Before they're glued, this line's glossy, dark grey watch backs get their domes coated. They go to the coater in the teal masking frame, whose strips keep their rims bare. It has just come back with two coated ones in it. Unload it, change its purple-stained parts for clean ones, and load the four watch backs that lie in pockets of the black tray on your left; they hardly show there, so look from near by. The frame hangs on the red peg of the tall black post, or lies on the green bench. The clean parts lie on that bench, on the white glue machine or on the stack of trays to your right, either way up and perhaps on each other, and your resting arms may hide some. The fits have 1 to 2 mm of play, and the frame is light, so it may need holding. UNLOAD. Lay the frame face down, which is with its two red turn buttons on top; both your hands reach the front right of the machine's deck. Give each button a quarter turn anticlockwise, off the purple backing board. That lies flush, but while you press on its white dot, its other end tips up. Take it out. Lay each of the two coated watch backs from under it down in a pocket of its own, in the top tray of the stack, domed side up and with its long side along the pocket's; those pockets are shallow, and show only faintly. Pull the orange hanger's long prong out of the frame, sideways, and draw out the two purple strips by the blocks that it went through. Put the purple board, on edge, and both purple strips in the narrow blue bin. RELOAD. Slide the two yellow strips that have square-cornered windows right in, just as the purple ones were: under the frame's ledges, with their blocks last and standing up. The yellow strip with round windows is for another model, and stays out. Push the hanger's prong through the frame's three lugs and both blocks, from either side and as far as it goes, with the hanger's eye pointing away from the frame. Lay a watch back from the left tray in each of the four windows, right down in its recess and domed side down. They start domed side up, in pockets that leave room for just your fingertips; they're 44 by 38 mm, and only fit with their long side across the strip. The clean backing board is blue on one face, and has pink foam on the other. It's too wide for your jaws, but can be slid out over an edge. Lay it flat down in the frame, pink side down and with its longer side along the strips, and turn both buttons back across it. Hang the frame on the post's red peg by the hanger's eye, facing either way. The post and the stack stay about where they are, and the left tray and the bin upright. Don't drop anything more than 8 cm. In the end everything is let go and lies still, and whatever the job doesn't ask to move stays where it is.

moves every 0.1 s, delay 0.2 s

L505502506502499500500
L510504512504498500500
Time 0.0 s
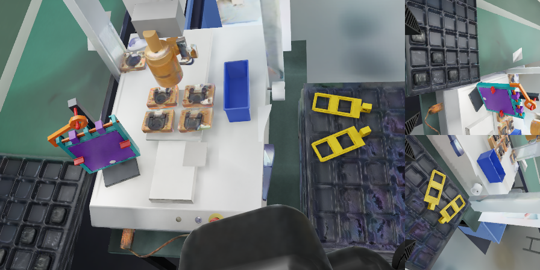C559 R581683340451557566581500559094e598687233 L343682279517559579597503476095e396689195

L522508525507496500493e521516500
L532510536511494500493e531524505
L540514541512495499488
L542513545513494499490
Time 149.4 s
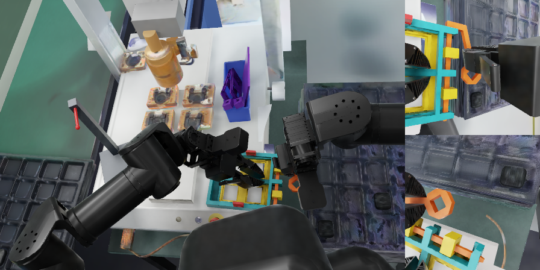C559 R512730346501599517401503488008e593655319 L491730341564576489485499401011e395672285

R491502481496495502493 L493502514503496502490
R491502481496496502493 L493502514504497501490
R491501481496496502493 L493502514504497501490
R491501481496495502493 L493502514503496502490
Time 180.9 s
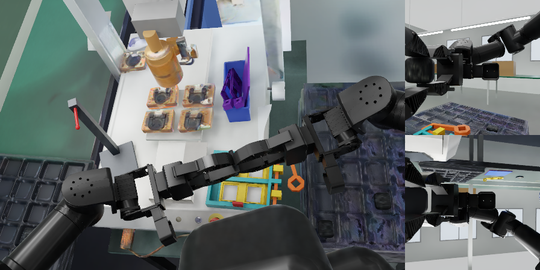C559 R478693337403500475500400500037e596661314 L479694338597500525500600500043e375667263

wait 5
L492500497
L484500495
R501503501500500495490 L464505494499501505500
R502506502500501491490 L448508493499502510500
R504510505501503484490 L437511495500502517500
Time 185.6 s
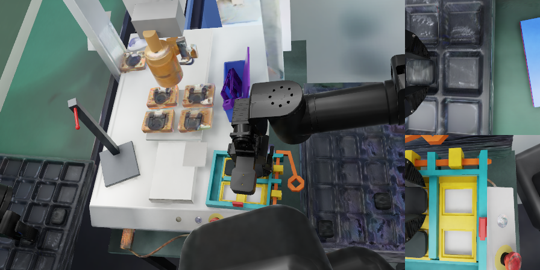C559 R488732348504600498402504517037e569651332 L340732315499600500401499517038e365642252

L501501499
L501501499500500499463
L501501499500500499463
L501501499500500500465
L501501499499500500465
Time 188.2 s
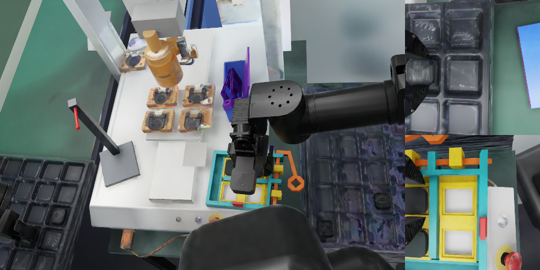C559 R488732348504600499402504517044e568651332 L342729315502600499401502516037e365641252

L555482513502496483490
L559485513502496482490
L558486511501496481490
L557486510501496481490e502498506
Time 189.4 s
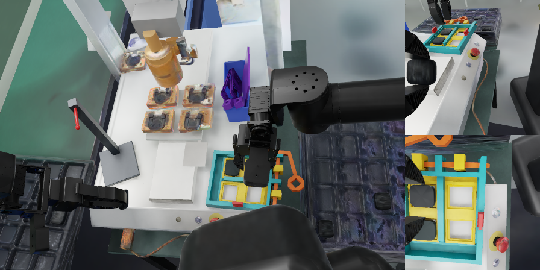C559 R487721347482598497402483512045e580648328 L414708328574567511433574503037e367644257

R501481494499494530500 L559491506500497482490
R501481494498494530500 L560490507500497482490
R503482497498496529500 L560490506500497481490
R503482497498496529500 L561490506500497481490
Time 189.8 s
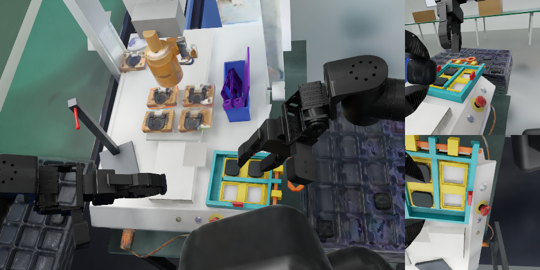C559 R485711343440579492420440504050e597649318 L439702332589543517457590501037e367650258

R503483497498495529500 L561490505500497481490
R503483497499495529500 L558489504500497482490e512531506
R503483497498495529500 L554489504500497483490e515534507
R502484497498495528500 L539492504500498487490
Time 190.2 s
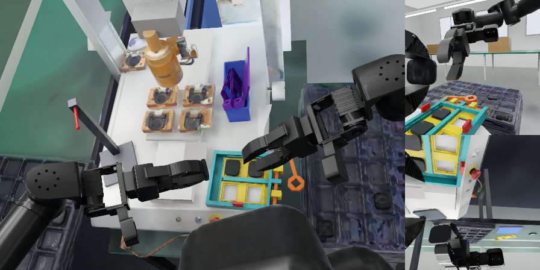C559 R485702341412544484455411500050e602651312 L465696337596516522484599500037e370658261

R500484497498496527500 L525495501500499492490
R490490495498497518500 L510497501
R481498494499498509500 L503499499
R482498495500499504500
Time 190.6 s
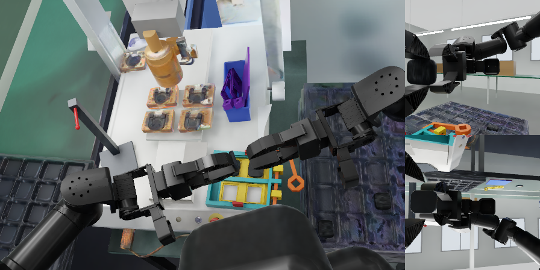C559 R484694339403505476494400500050e600657313 L479694338597500525500600500037e375667263

R488501498
R494501499
R498501499
R500501500500501500460
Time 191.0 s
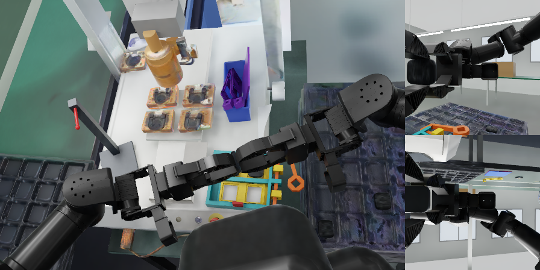C559 R478693337403500475500400500050e596660314 L479693338597500525500600500037e375668263

R500501500500501500460
R500501499500500500460
R499500499500500500464
R499499499500500500464
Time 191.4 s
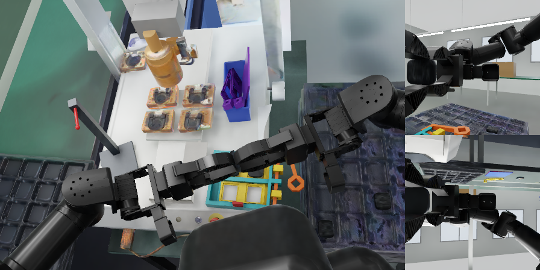C559 R478693337403500476500400500037e597660314 L479693338597500525500600500037e375668263

R499499499500500500464
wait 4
L501500500500500501514
L501500500500500501506
hold
hold
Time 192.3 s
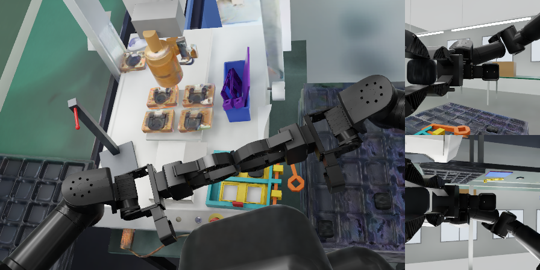C559 R478693337403500476500400500037e597660314 L479693338597500526500600500040e375668263

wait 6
L492499498
L485499496
R500504500500501496490 L466504494500501505500
R499506500500501492490 L452508494500502510500
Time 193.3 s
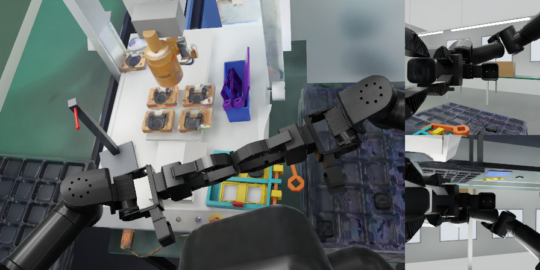C559 R478693337403500475500400500037e597660314 L478693337597500525500600500042e375667262

R498510500501503484490 L442513498500503518500
R496515501501505477490 L439515498500504523500
R495516499501505473490 L437515501500504525500e495483499
R495517497501505471490 L437516500500504525500e498486503
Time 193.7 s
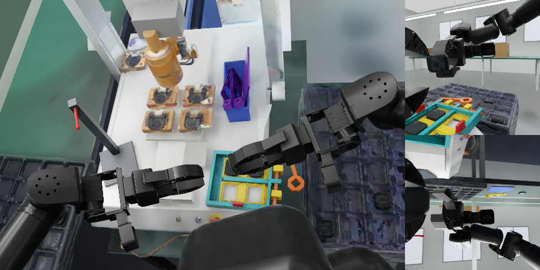C559 R477697337404519479481402500037e598658314 L458698334596519520481598499042e370660259

R495516497502505471490 L439513501500504523500
R494516497502505471490 L438513500500504524500
R493515496501504472490 L439513500500504524500
R493516496501504472490 L439513499500504524500
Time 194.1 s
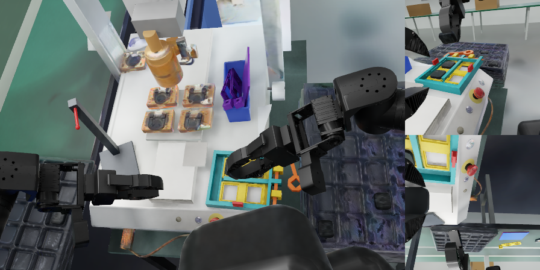C559 R475706338421560488440420503037e598653316 L432707332584553512446584501042e369653260

R493517497502505471490 L440513500500505523500
R492516496502505471490 L441512499500505523500
R492516497501505471490 L443512499500505523500
R493516499501505471490 L441514497500505524500
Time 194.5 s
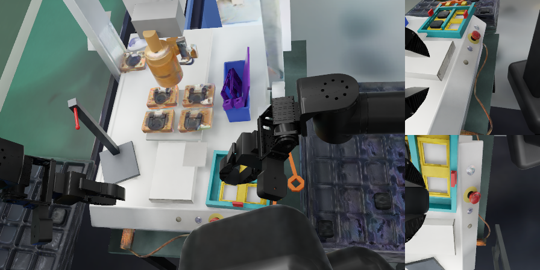C559 R474714337454589495411454508037e585651325 L405715330560580506420560505042e369647264

R494519501501505473490 L441515496499505524500
R495521501501505474490 L441515495499505524500
R498521501501504485490 L445515496499505523500
R499519502501501496490 L448514496499505521500e499489500
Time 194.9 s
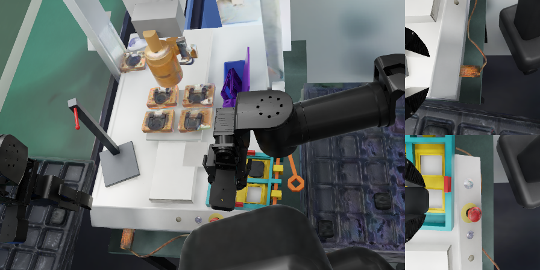C559 R471722336494600497401495515037e563650334 L379721329528596502405528511042e369642265

R502512503 L463510497499504515500e500489500
R500504501 L475505497499502510500
R499500502 L488501500500501505500
R500500502 L497500500
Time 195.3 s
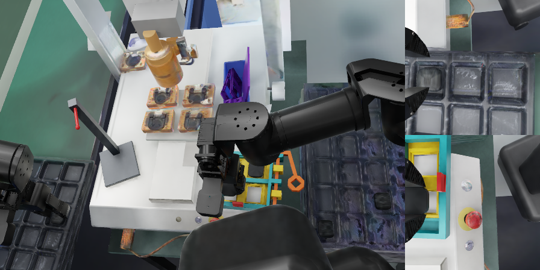C559 R471728336503600498401504517037e554651335 L361726328503600500401503516042e369639265

hold
hold
hold
R500505498 L500505500
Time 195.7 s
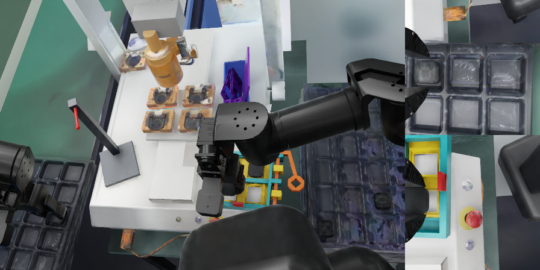C559 R471728336503600498401504517037e554651335 L359727327500600500401500517042e369639265

R499509496501501499490 L500512500
R500511496 L501513498
R500510496 L500511498
R501508498 L500508500
R501506499 L500506500e501494502
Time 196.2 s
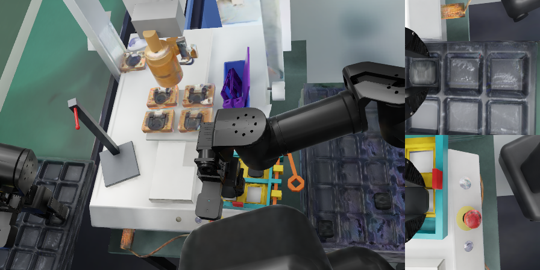C559 R471731335504600499402504518037e553652335 L359730328500600500401500517042e369640265

R500503499 L500503500500500500493e501492501
L499501500500500500493
L500501499500500500495
hold
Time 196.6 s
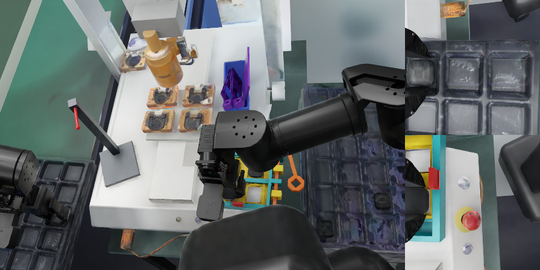C559 R471732335504600499402504518037e553653335 L359732328500600500401500517041e370639265

hold
hold
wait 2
L501501500500500500463
L500501500500500500463
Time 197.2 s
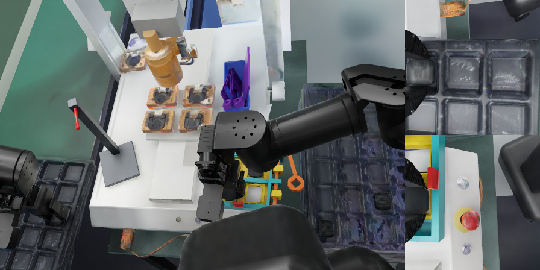C559 R471732335504600499402504518037e553653335 L359732328500600500401499517038e369639265

L500500500500500499465
L501500500500500499465
L501501500500500500465
hold
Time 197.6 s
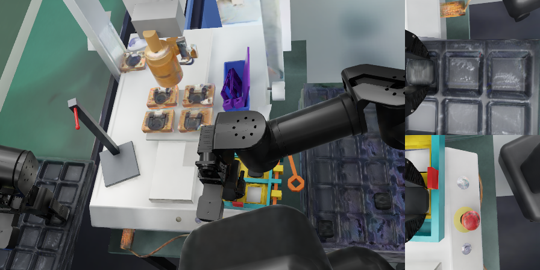C559 R471732335504600499402504518037e553653335 L359732328500600500401500517037e369639265

hold
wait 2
R500500500500500500514
R500500500500500500513
R500500500500500500511
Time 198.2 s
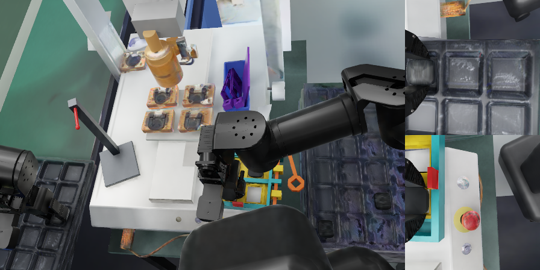C559 R471732335504600499402504518037e553653335 L359732328500600501401500516037e369639265

R500500500500500500505
hold
hold
hold
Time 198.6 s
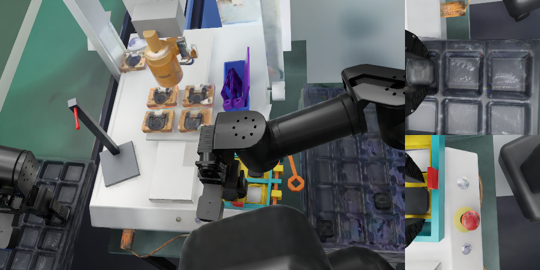C559 R471732335504600499402504518048e553653335 L359732328500600501401500516037e369639265

hold
L500492499
L500483499
L515474503501499494490
L531471506501498488490
L548474508502496483490
L558479509502495479490e501492502
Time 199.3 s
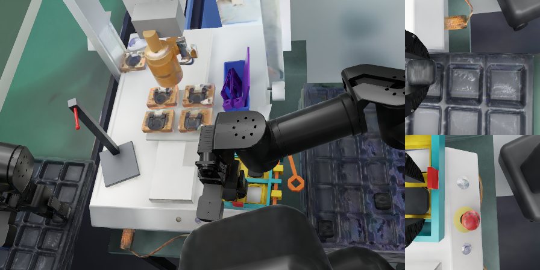C559 R471733335504600499402504518048e553653335 L364726327508600500402508516037e369637265

R500492500 L559482507501495477490e501495501
R500484500 L555483507501495479490
R502474502500498511500 L558483508502494478490
R505470503500496522500 L559485507501494477490
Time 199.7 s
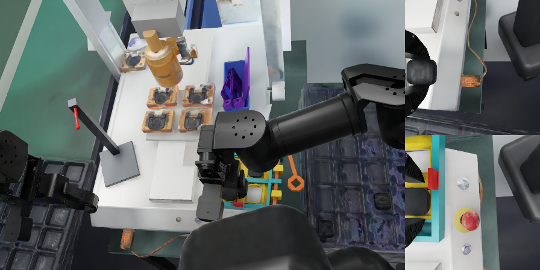C559 R471731335504600499402504518048e556653334 L390717330540592503409539510037e369635265

R510472503499495527500 L558486506501495478490
R510476500498493530500e567497477 L559486506501495478490
R512478501498494530500 L560486504501495478490
R513478502499494529500 L560487504501495478490
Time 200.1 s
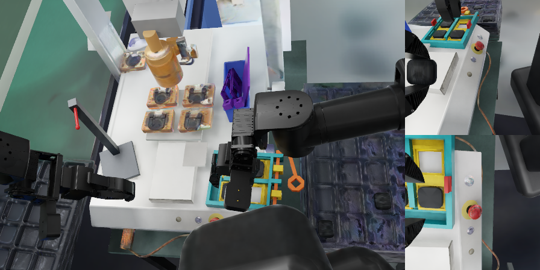C559 R473720336471596498405472511048e575651330 L418709333569572509427569504037e369639264

R513479503499494530500 L561486503501496477490
R514480505498495530500 L561486503500496477490
R515480506498495529500 L562486503500496477490
R514480505499495529500 L563486502501496477490e506532501
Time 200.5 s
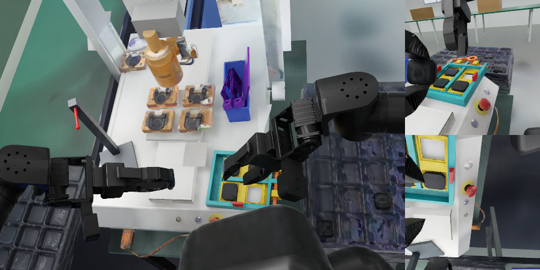C559 R476710336431572491427431503048e596650318 L444702336588544516455590501037e369646262

R514481506499495529500 L561487501500496478490e509536502
R514481505498495529500 L558487502500496478490
R514481506498495528500 L542491501501498485490
R512482505498495527500 L527495499500499491490
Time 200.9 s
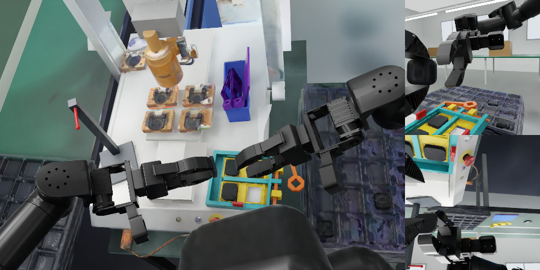C559 R480701337410539483460408499048e602652312 L466696338596516522484599500037e371656263

R497488502499497518500 L511497501500499496490
R484495498499499509500 L504500499
R484496496500499504500
R489499497
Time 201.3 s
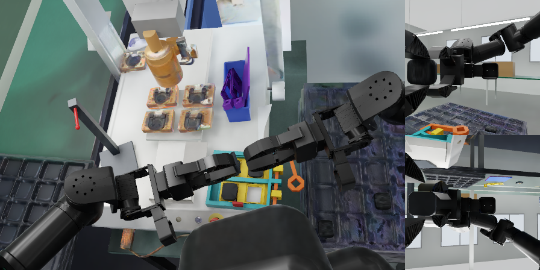C559 R482694338403502476498400500048e599658313 L479693338597500525500600500037e374663265

R494499499
R497498499
R500498500500500501460
R500499500500500501460
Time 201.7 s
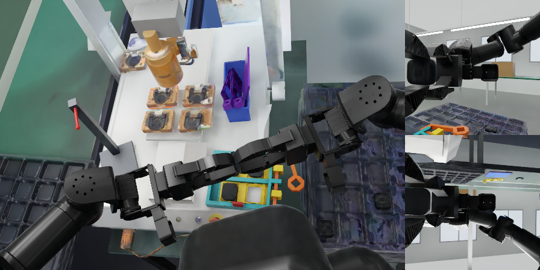C559 R478694337403501475499400500048e596659315 L479693338597500525500600500037e374663265

R500499500500500500461
R499499499500500500464
R499499499500500500464
R500499499500500500464
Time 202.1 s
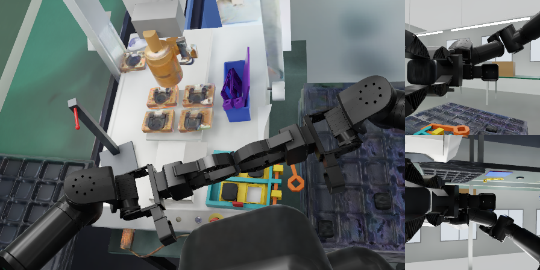C559 R478694337403500476500400500037e596659315 L479693338597500525500600500037e374663265

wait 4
L500500500500500500514
L500500500500500500506
hold
hold
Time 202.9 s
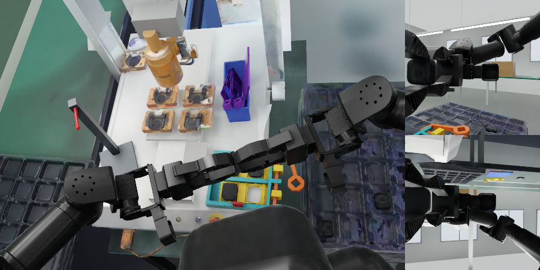C559 R478693337403500476500400500037e597659315 L479693338597500525500600500040e374663265

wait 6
L492500498
L484500496
R500503500500500496490 L466504490497497503500
R501505500500501492490 L453507484495494506500
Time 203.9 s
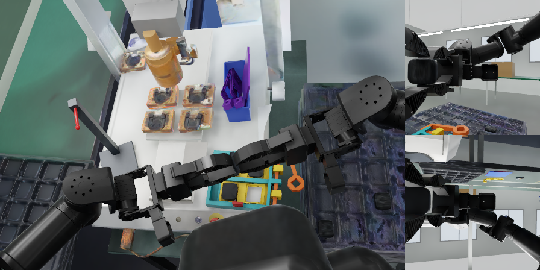C559 R478693337403500476500400500037e597659314 L477693337597500525500600500042e373662263

R502509499501503484490 L446510478491491509500
R503515498501505477490 L446512473487489511500
R504515496501505473490 L445513471487488512500
R504516495502505471490 L445513471487489511500
